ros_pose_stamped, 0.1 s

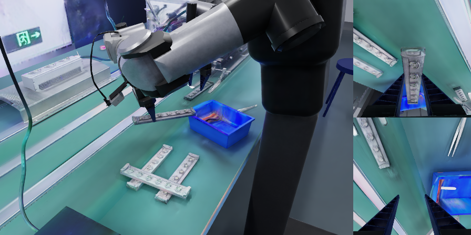R 323 -145 115, 0 0 -100, -94 34 0, 59. L 366 118 98, -12 -14 -98, 74 -67 0, 39. Camera -112 823 614, 41 -75 -52, -88 -48 0
right_pose: {position: {x: 0.3231, y: -0.1447, z: 0.1148}, orientation: {x: -0.576, y: 0.818, z: 0.001, w: 0.002}}
right_gripper: {position: 0.0591}
left_pose: {position: {x: 0.3659, y: 0.1185, z: 0.0978}, orientation: {x: 0.909, y: 0.406, z: -0.083, w: 0.038}}
left_gripper: {position: 0.0391}

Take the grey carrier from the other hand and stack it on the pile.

right_pose: {position: {x: 0.3270, y: -0.1638, z: 0.1084}, orientation: {x: -0.580, y: 0.814, z: 0.002, w: -0.001}}
right_gripper: {position: 0.0594}
left_pose: {position: {x: 0.3586, y: 0.1241, z: 0.0978}, orientation: {x: 0.922, y: 0.375, z: -0.084, w: 0.036}}
left_gripper: {position: 0.0000}
